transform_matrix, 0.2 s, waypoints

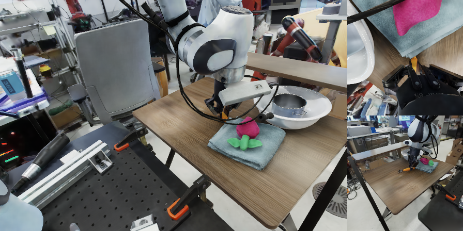R 616 67 17, 7 20 -98, -93 36 0, 20. Camera 187 -326 419, 42 72 -55, 80 -58 -14
matrix: -0.348 -0.935 0.074 0.616 -0.913 0.356 0.197 0.067 -0.211 0.001 -0.978 0.017; gripper: 0.020

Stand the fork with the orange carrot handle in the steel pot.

matrix: -0.348 -0.935 0.073 0.618 -0.914 0.356 0.193 0.071 -0.206 0.001 -0.978 0.043; gripper: 0.000
